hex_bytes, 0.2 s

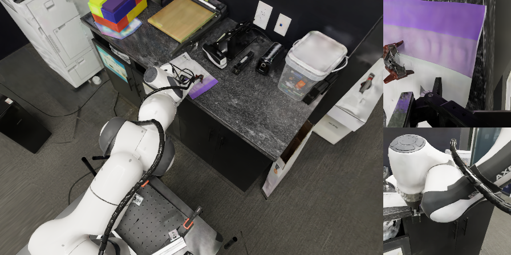R -44 1080 773, 37 85 37, -61 52 -60, 88. Camera 1060, 0 89 46, 100 0 0

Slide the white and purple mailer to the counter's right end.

80D8807B3800800800000
